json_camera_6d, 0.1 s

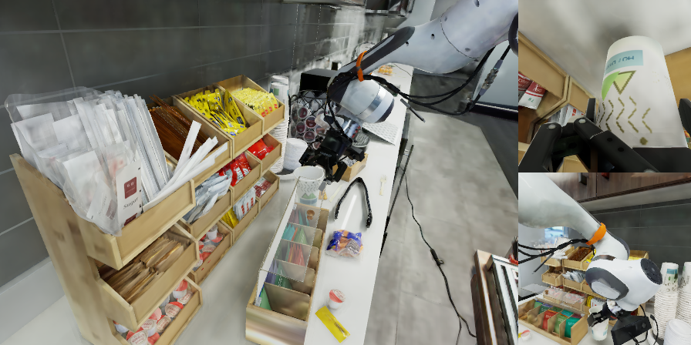R 152 34 878, -53 85 0, 63 39 -67, 79. Camera 559, 5 -88 -48
{"arm": {"position": [0.152, 0.034, 0.878], "rotation": [0.565, 0.356, 0.744, 0.632, 0.393, -0.668], "gripper": 0.079}}

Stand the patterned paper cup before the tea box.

{"arm": {"position": [0.196, 0.027, 0.847], "rotation": [0.544, 0.357, 0.759, 0.648, 0.395, -0.651], "gripper": 0.079}}
